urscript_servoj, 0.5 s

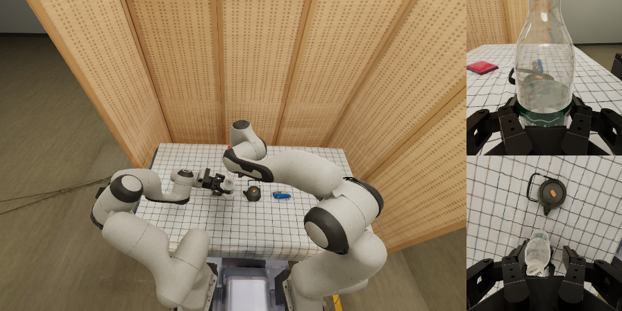R joints 11 5 26 -116 -2 121 64, 460 83 279, 0 0 -100, -95 -31 0, 50. L joints 72 53 -56 -132 -34 128 94, 457 138 107, -3 -97 -25, -100 3 0, 58. Camera -127 75 1153, 62 4 -79, 7 -100 0
servoj([0.1900, 0.0924, 0.4504, -2.0268, -0.0422, 2.1106, 1.1222]) # right
rq_move(106) # right
servoj([1.2641, 0.9308, -0.9821, -2.3056, -0.5976, 2.2377, 1.6457]) # left
rq_move(82) # left

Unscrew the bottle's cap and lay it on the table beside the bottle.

servoj([0.2256, 0.1572, 0.4674, -1.9416, -0.0766, 2.0791, 1.1575]) # right
rq_move(105) # right
servoj([1.2514, 0.9391, -0.9695, -2.2967, -0.5922, 2.2401, 1.6480]) # left
rq_move(203) # left
